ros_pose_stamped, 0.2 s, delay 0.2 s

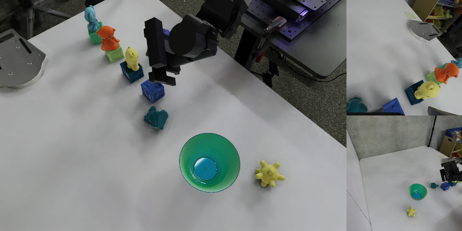R 546 -74 145, 56 -65 -51, -52 -76 40, 72. Camera 756 258 627, -29 -34 -89, -75 66 -1
pose: {position: {x: 0.5465, y: -0.0736, z: 0.1447}, orientation: {x: 0.854, y: -0.166, z: 0.386, w: 0.306}}
gripper: {position: 0.0724}

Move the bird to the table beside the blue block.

pose: {position: {x: 0.5715, y: -0.0191, z: 0.1212}, orientation: {x: 0.825, y: -0.276, z: 0.409, w: 0.273}}
gripper: {position: 0.0725}
